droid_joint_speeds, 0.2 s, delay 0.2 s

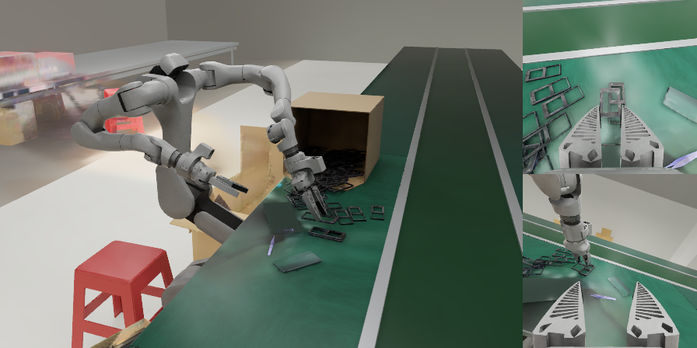R joints -155 6 4 -168 -20 -23 17, 365 -250 184, 94 1 -35, 12 -95 28, 119. L joints -11 8 114 -82 -152 10 58, 611 -92 69, 47 -6 -88, -13 -99 0, 48. Camera 946 -1674 810, -31 89 -34, 94 33 0

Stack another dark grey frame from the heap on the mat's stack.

[0.00, 0.00, 0.00, 0.00, 0.00, 0.00, 0.00, 0.01, 0.01, -0.46, 0.30, 0.76, -0.16, 0.25, -0.37, 0.66]
